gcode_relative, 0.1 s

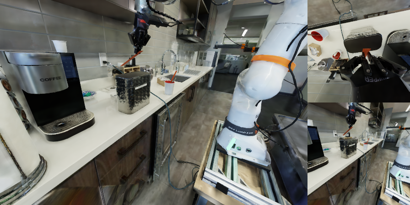R 550 106 350, 30 -10 -95, 15 99 -5, 17. Camera 90 635 354, 49 -77 -40, -83 -55 5

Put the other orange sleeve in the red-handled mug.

G91 G1 X-2.0 Y-13.9 Z2.6 A0.2 B1.6 C0.1 S0.0
